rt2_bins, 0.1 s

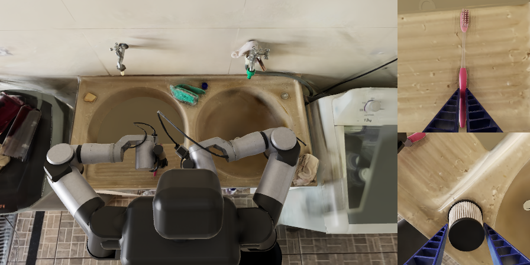R 230 -43 55, 11 14 -98, 75 -67 0, 59. L 250 142 -8, 4 0 -100, -4 -100 0, 11. Camera 57 -43 1128, 30 -1 -95, -1 -100 1

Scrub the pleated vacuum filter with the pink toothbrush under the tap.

0 128 128 128 128 128 128 156 128 128 128 128 128 128 255
